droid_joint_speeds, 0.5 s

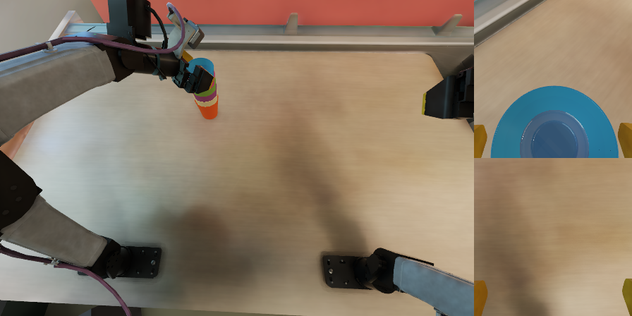R joints -13 78 97 -84 -6 -10, 274 -354 304, 45 0 -89, -2 -100 -1, 93. L joints -12 107 86 -21 28 23, 481 128 195, 54 -60 -59, -74 -67 0, 93. Camera 55 5 559, 41 3 -91, 4 -100 -1

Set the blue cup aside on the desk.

[0.00, 0.00, 0.00, 0.00, 0.00, 0.00, 0.00, 0.00, 0.00, 0.00, 0.00, 0.00, 0.00, 0.13]
